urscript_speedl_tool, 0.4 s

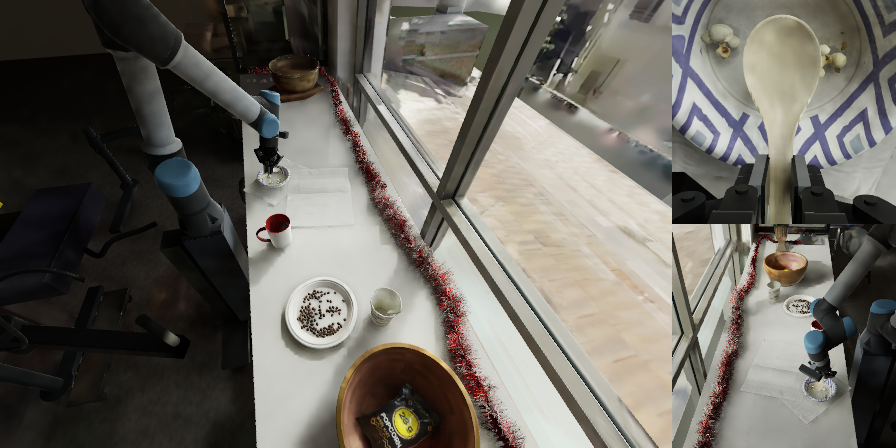R -285 746 912, -14 93 -35, 93 0 -37, 11. Camera 836, 0 77 64, 100 0 0

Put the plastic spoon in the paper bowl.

speedl(in_tool([0.023, -0.003, 0.054, 0.00, 0.00, 0.00]), a=5)
rq_move(255)
